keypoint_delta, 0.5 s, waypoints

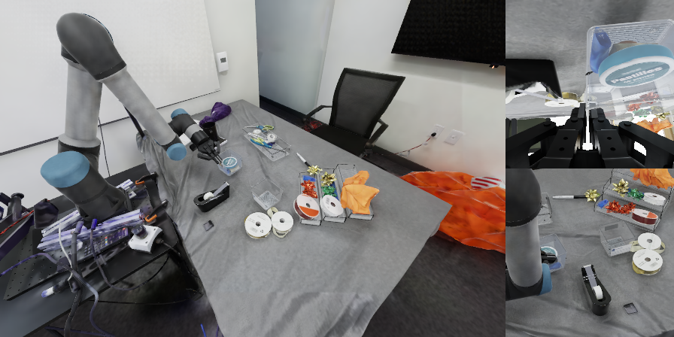R -192 512 632, 63 54 -56, 71 -9 70, 3. Camera 627, -4 67 74, 100 6 0

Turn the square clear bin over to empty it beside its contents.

R555418519442567540434574535
